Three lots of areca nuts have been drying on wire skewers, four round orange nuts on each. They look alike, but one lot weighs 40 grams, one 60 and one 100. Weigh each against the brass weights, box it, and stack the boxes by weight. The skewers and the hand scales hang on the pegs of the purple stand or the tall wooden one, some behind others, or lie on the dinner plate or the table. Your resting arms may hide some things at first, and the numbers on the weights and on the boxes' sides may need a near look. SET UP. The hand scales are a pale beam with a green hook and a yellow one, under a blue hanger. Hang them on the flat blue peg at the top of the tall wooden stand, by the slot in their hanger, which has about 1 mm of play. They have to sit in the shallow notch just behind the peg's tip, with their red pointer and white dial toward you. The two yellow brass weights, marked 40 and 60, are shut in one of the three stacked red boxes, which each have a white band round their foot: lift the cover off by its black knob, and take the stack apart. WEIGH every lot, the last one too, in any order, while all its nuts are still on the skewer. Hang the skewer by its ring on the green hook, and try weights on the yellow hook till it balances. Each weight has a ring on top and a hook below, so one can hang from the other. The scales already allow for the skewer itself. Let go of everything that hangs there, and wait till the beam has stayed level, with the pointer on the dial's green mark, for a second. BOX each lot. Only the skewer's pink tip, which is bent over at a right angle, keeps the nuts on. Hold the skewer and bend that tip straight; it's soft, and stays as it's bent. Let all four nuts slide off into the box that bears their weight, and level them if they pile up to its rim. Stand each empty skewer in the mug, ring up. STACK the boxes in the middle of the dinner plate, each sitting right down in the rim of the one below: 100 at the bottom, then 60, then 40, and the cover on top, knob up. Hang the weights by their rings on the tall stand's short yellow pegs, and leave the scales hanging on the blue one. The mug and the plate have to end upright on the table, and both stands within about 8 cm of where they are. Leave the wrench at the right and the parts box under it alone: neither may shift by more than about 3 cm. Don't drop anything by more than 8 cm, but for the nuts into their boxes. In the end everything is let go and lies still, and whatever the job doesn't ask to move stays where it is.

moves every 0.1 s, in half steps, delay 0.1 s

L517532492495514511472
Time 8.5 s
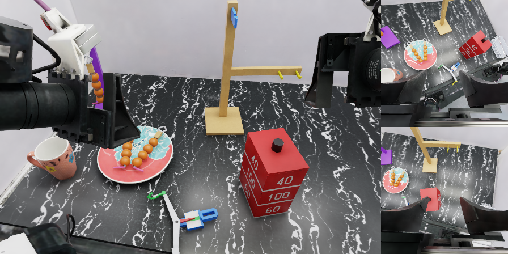C543 R562564344495551586600498507090 L469573331552550569585478452090

L534564484491530525472
L556604475485546540479
L568626472482558550500
L572634471481564554500
L572630473482566550500
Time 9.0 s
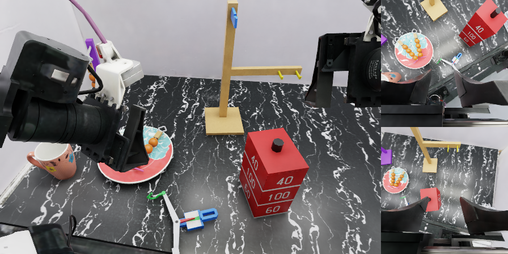C543 R562564344495551586600498507090 L477591327552570549574491434062

L576622471484568546500
L578618471485568542500
L580616472485568540500
L578616471483568540500
L567594476486558531500
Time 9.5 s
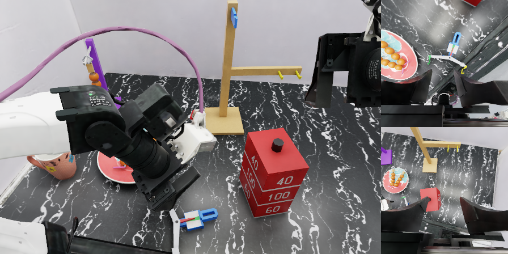C543 R562564344495551586600498507090 L488617321535592518544501410062

L559570481489550523500
L547524494496532503500
L542492503501520492500
L532480506501510488500
L526480503501508490500
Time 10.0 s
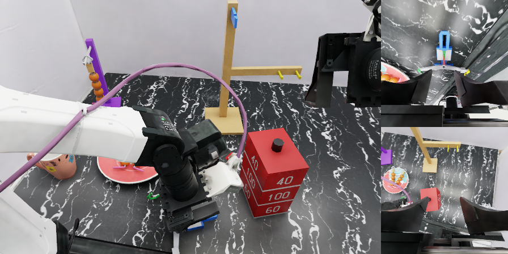C543 R562564344495551586600498507090 L491628319524597507527500404062

L524480503499506490500
L522480501499506490500
L518484500499504492500
L510490499
L504494499
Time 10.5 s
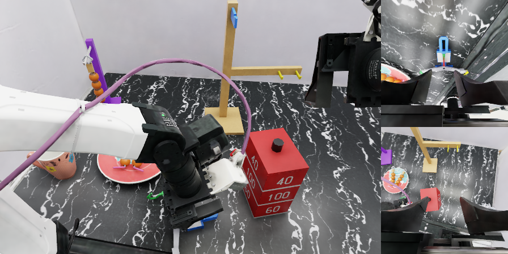C543 R562564344495551586600498507090 L494626319528596506524499403062

hold
hold
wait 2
L506518501502500498500
L512536499
L516544502
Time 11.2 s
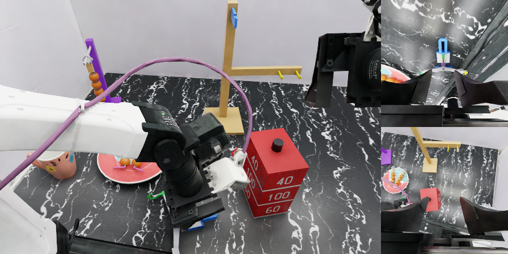C543 R562564344495551586600498507090 L496625320531595506523499403062

L508556499500500500500
L498562500
L496560498
L498556498
L498556498
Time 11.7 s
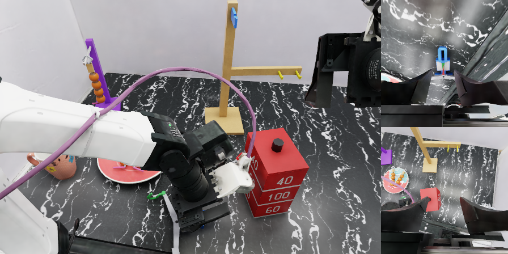C543 R562564344495551586600498507090 L499631320533594507523500403062

L492548497497498506500
L489538495497498506500
L487530494497498506500
L485528492497498508500
L483528492497498508500
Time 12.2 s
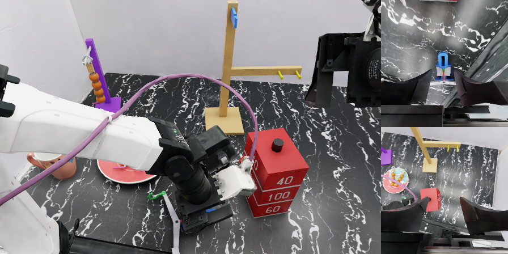C543 R562564344495551586600498507090 L501634321534594508523500403062

L481528492497498510500
L481526494497498508500
L486516496497498506500
L494506499
hold
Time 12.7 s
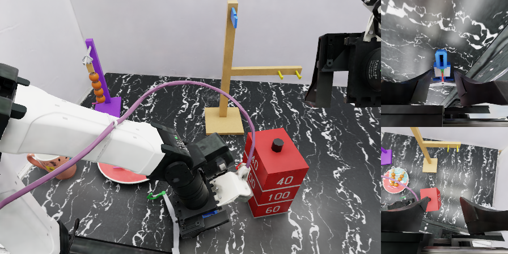C543 R562564344495551586600498507090 L498637320530595506523499403062

hold
hold
L502498502500498500463
L502498500500498500463
L502498500500500500473
L502498500500500500487
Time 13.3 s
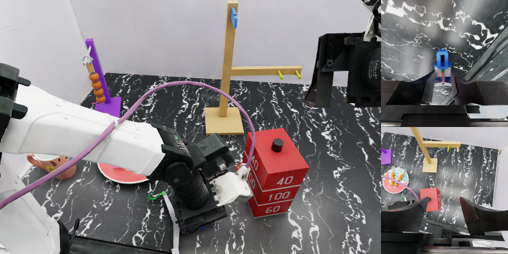C543 R562564344495551586600498507090 L498637320530595506523499403039

L502498502500500500487
L502498502500500500486
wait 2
L498486500
L492476501
L484454500502498500490
L480430498
L479402505509494491490
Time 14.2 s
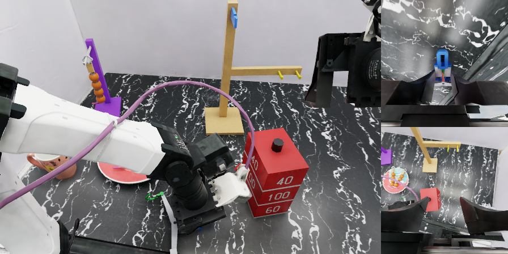C543 R562564344495551586600498507090 L496635319528596505523498403039

L482382514516490486490
L488384531529478477490
L492392545540468471490
L497402558549460466490
L502404567555454460490
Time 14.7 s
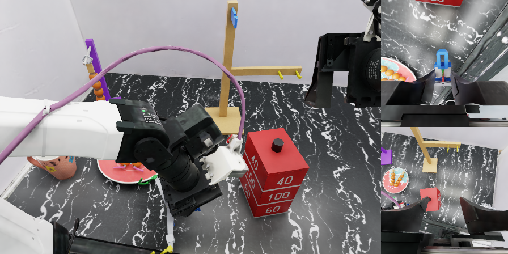C543 R562564344495551586600498507090 L496615324542587526536510407039

L507406571558452457490
L509408576560450455490
L508406580560448455490
L510400584562446451490
L508394584565444450490
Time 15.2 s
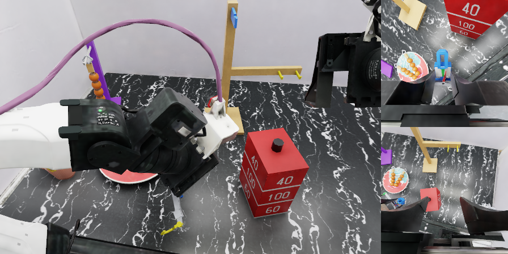C543 R562564344495551586600498507090 L499602334548563561561526425039

L506388583565444446490
L504382583565444444490
L502376583566442442490
L498370580568442442490
L497368576567442444490
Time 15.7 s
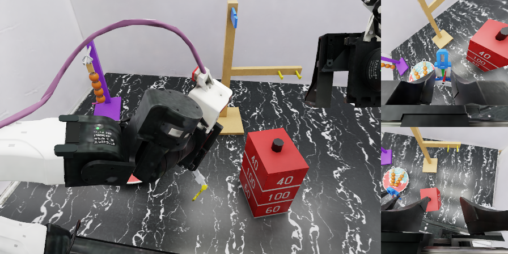C543 R562564344495551586600498507090 L503587348540524588585526454039

L493374576567442446490
L485372573565442444490
L494370582563444443490
L505366593564444441490
L525382610555452448490
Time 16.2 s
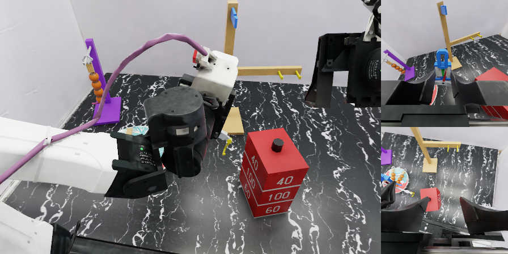C543 R562564344495551586600498507090 L509576359521492597596519481039

L547386623546460451490
L560400620535472458490
L558422602524486471490
L549436581516494482490
L546452570511500491490
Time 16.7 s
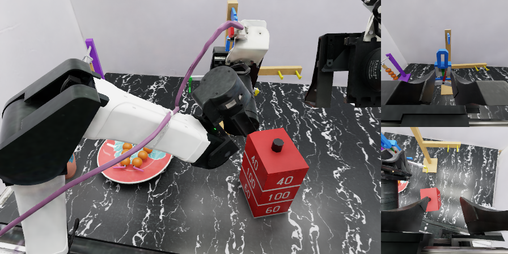C543 R562564344495551586600498507090 L524565384498473596600501502039

L529470562508502499490
L517478559506504501490
L507480541506506501490
L503478525506506501490
L505476509506506499490
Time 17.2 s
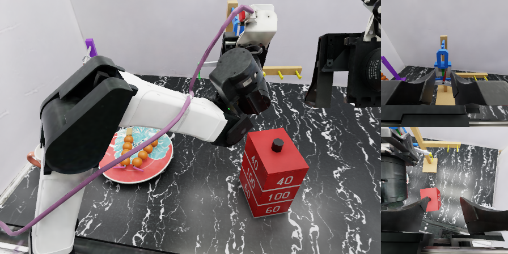C543 R562564344495551586600498507090 L526566392497473596600502503039

L506474503506506499490
L506474503506506497490
L506474503506506497490
L504474502506506497490
L500480502504504499490
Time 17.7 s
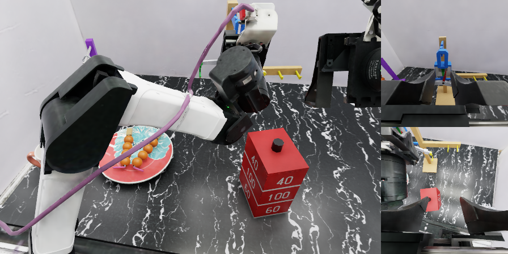C543 R562564344495551586600498507090 L527564392500471596600501501039

L496486501
L494490501
L492490501
L492490499
L494490497
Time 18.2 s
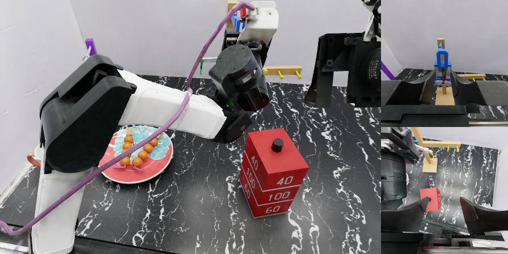C543 R562564344495551586600498507090 L528564393501471596600502500039

L494490497
L494490497
L494490497
L494492497
L496496498
hold
L500506500
L500506500
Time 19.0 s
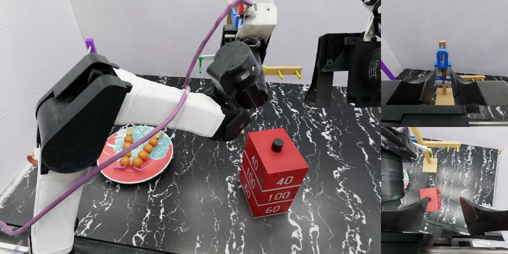C543 R562564344495551586600498507090 L527562392501470595600501500039

L500506500
L500506500
L500506500
L500506500
L500506500
L500506500
L498510504500500498490
L493514507501500494490
L494514513
L494514517
L498514520
L502514518
L502514518
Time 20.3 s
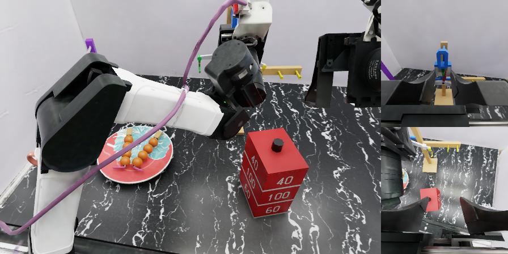C543 R562564344495551586600498507090 L526562394499470595600497500039

L502516518
L502516516
L502516516
L502516516
L502516516
L502516514
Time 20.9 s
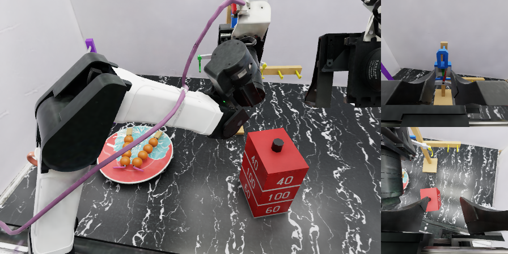C543 R562564344495551586600498507090 L526561394500469595600496499039

L503516510
L505514507
L506504501
L507490493
L507490493
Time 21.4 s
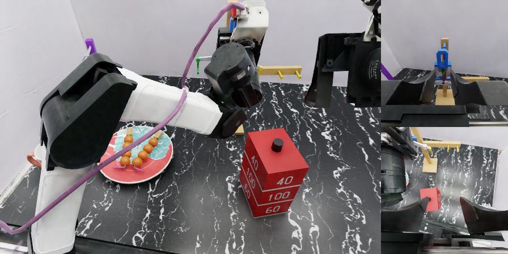C543 R562564344495551586600498507090 L525564397499470595600499500039

L505492493
L505494493
L503496494
L503496494
L500498496
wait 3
L506498485500502500490
L512498469498506502490
L506496483500504500490
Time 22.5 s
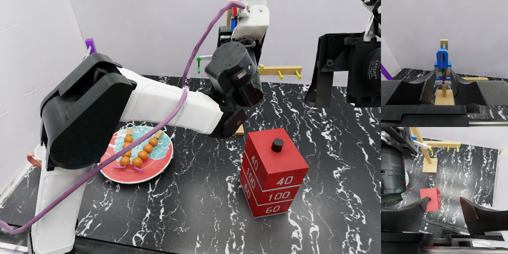C543 R562564344495551586600498507090 L528564395501470595600499498039

L498498502500498500490
L484496512
L484496512
L484498512
L487498510
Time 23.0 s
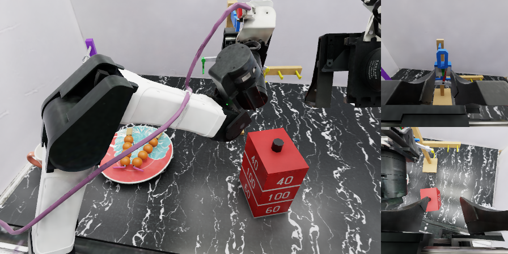C543 R562564344495551586600498507090 L529564394502470595600498497039

L487498508
L487498508
L489498509
L491498505
L496498501
hold
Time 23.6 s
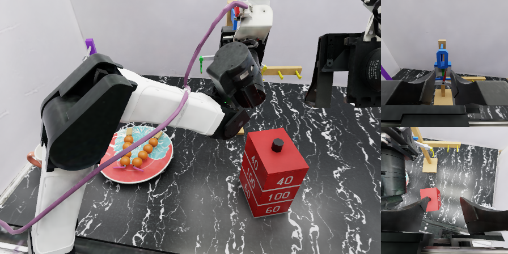C543 R562564344495551586600498507090 L527563395501470595600498499039

hold
L499500490498502502490
L500500480
L497500492
L493500505500498500490
L491500507
L496500503
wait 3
L498500504
L499500506
L499500510
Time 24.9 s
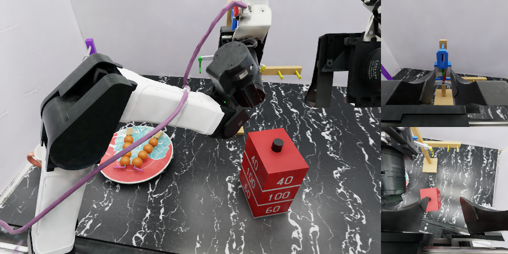C543 R562564344495551586600498507090 L526563396499470595600498500039

L501500512500498498490
L502502516
L505504521
L503504527500502500490
L502504531
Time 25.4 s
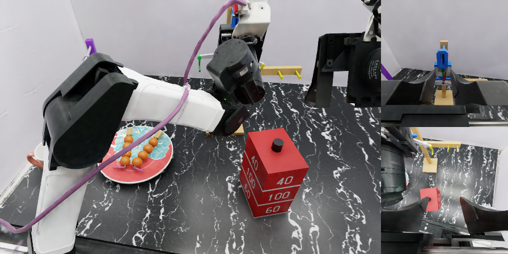C543 R562564344495551586600498507090 L526563398498470595600498501039

L502504532
L502502534
L503508525
L502516514
L503514508
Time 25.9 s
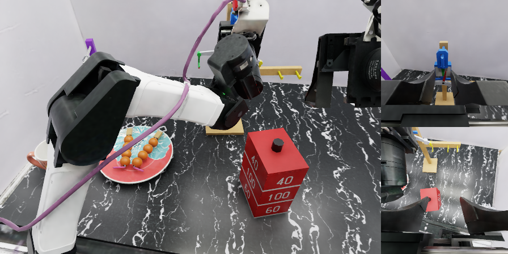C543 R562564344495551586600498507090 L526563402499470595600499501039

L503514506
L503514506
L503514506
L503514506
L503514506
L501512504
L502510502
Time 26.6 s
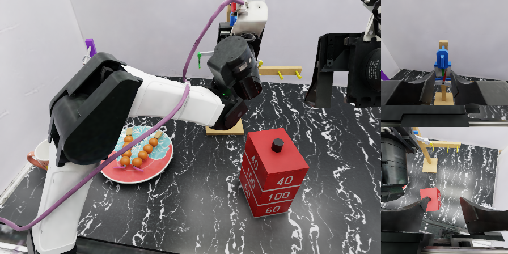C543 R562564344495551586600498507090 L526564403499470595600498500039

L500506498
L500506498
L500504498
L500506498
L500504498
L500504498
hold
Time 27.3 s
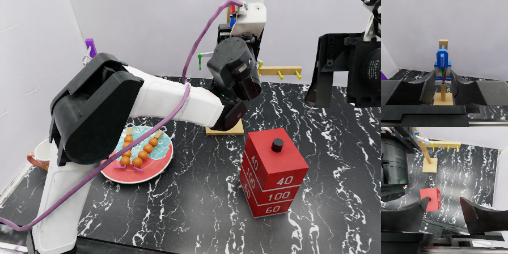C543 R562564344495551586600498507090 L526565403499470595600497500039

hold
hold
hold
R500500500500500500461 L500502500500500502523
R500500500500500500461 L500502500500500502523
R500500500500500500471 L500502500500500502520
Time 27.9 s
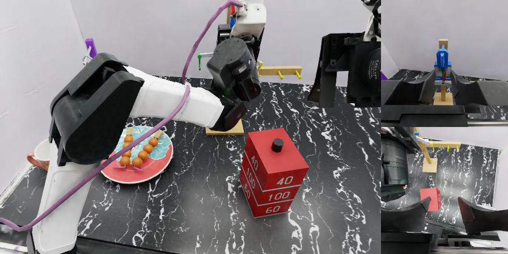C543 R562564344495551586600498507052 L526565403499469595600497500060

hold
hold
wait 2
L504510470
L507518440500502502500
R472522497486496498500 L498522417498502502500
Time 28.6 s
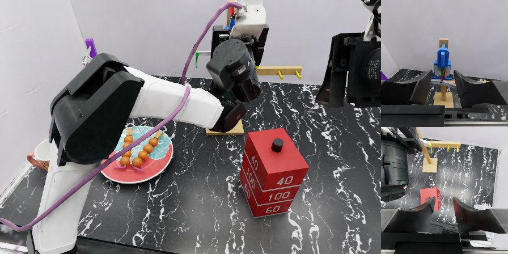C543 R562565344495551586600498507051 L526570400500471596600500500061

R444544493474490497500 L488508402
R415568488459486493500 L435502419495494495500
R399574484453484492500 L384500447491488493500
R417564484457490493500 L341496468487486488500
R440544483466494496500 L319490484486484484500
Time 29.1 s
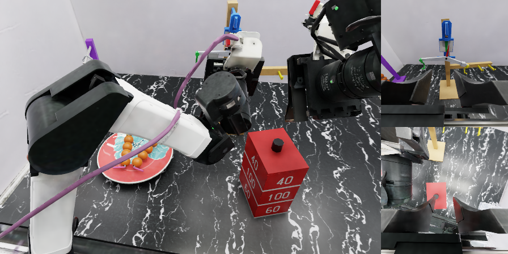C543 R546578343490571570598495519051 L515576387502476597600505499061

R470516484482500500500 L320500488484486484500
R487498488492502503500 L332518489479490487500
R495488489 L345536495477494493500
R497486494 L354544504474498497500
R497484496 L363548515474502497500
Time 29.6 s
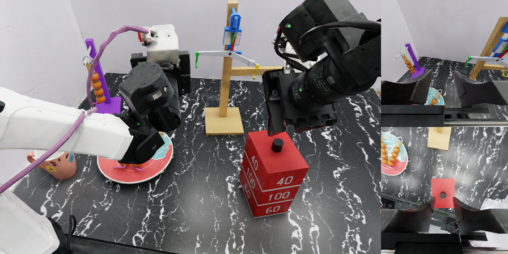C543 R543582341491576564598496519051 L474576386487486598599498513061

R496484498 L370552524472504499500
R496488498 L379556533470506498500
R498494498 L384560540468508498500
L390560543468508498500
L390558545470510496500
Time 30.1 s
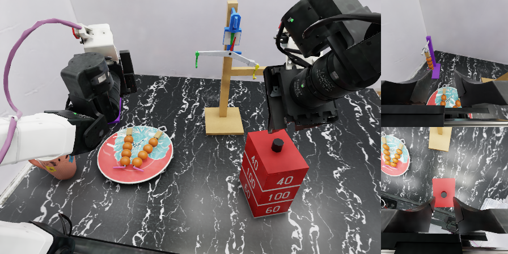C543 R543580341490576564598497518051 L443585392480502598598501520061

L403544551474510495500
L416530562481510494500
L456508575489512493500
L488488579499514494500
L511472558505512495500
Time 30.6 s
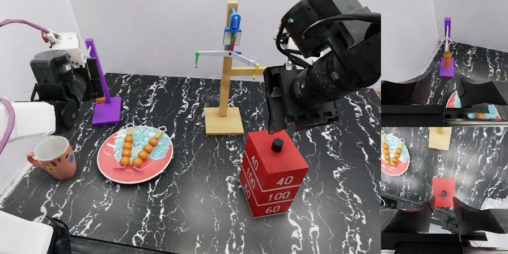C543 R543580341490576564598497518051 L426594401480517597598502520061

L516466536509508495500
L508462519510504497500
L504462517510502497500
L502464516510500497500
L502464516510500497500
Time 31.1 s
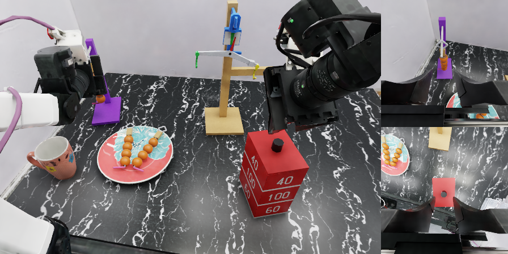C543 R543580341490576564598497518051 L428593404485517597599501516061

L500466514508498497500
L501480508506498497500
L500492504
hold
hold
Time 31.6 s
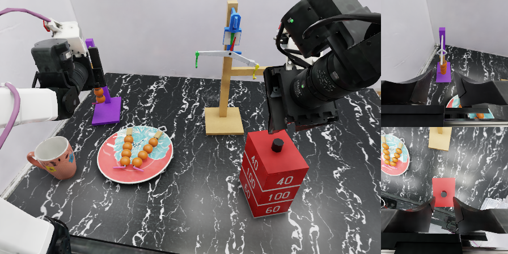C543 R543580341490576564598497518051 L428590405484514598599499516061

hold
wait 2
R498516500500498500500
R496530500
R496544500
R498552498
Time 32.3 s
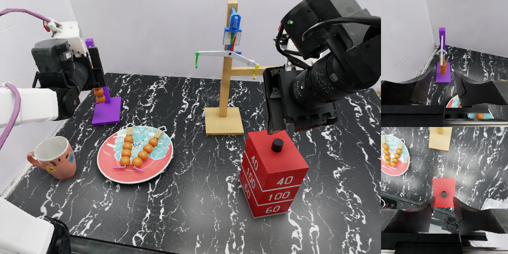C543 R543584341491577564598497519051 L428590406484513598599499516061

R498550500
R496546503 L500504498
R496544503 L500504498
R496546503 L500504498
R496534501
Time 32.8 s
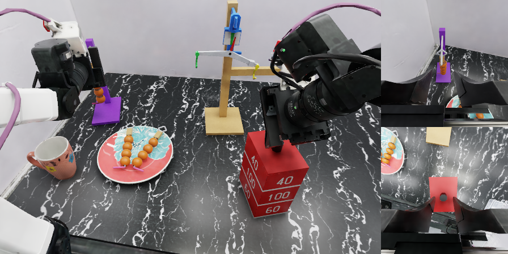C543 R543592341491577563598496519051 L428590406484513598599499516061

R496520501 L500504498
R496508501
R498506502
R500508498
R500510498
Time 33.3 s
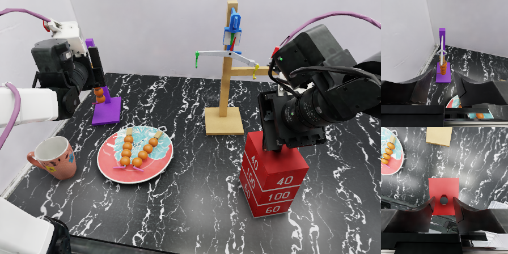C543 R542593341490576564598497519051 L428590406484513598599499516061

R500510496
R500508498
R500504498
R502504498
R502504498
